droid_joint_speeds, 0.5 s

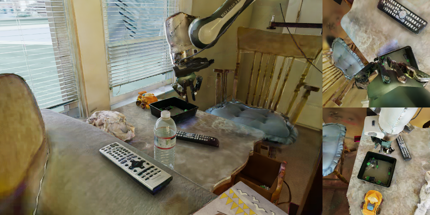R joints -36 62 42 -93 -59 119 79, 605 -34 105, -20 -17 -97, 68 69 -26, 28. Camera 222 786 449, 50 -77 -40, -83 -55 2

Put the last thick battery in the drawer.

[0.18, 0.29, -0.06, 0.60, 0.10, -0.19, -0.08, 0.68]
